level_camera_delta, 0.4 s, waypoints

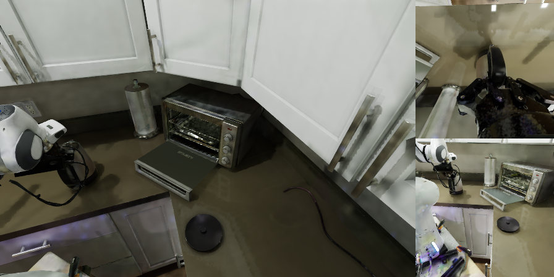R -583 565 564, -13 92 37, -96 -2 -29, 33. Camera 726, 0 61 79, 100 0 0

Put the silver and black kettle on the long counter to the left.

R508513499502500499467
